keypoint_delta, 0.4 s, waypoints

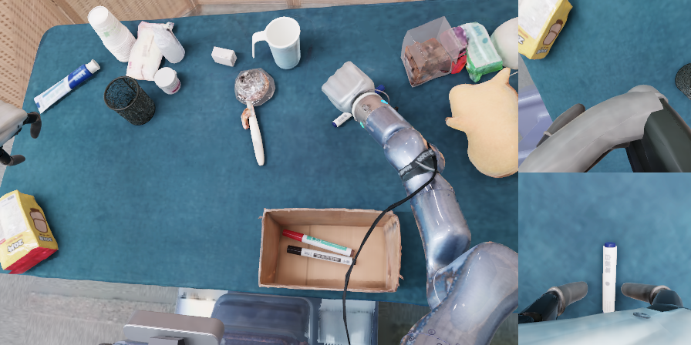R 52 819 387, 5 99 -10, -60 11 79, 38, tips -13 96 119, -31 128 143, -34 76 91, -46 75 79, -60 76 58. L -570 619 267, -4 100 -9, 35 10 93, 39, tips 3 93 118, 20 133 139, 25 79 87, 42 76 78, 55 79 64. Camera 859, -18 94 29, 98 18 0

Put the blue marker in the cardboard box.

R499513500496501503503500497t500500500i500499500l500500500 L500500500502501505498500495i500500500
